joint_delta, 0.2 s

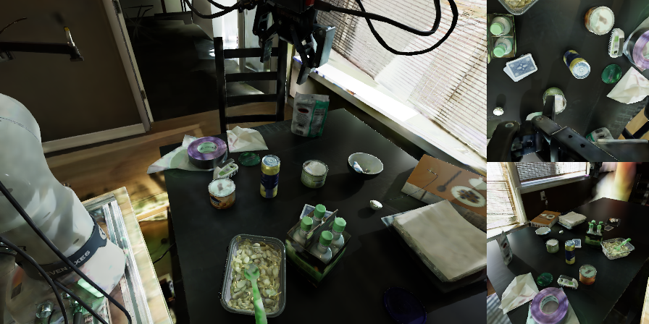R joints 4 -17 -12 -124 8 107 -22, 463 -31 462, 2 20 -98, -22 96 19, 88. Camera 156 -401 641, 39 66 -65, 86 -52 -1

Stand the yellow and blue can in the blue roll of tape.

R517559542439476628559500
